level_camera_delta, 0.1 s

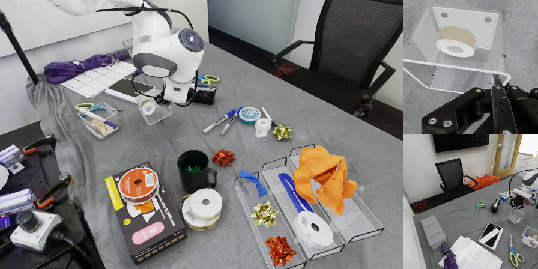R -154 539 769, -34 83 43, 74 -5 67, 3. Camera 609, -4 67 74, 100 5 0

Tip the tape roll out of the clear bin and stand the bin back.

R520506499526498517498
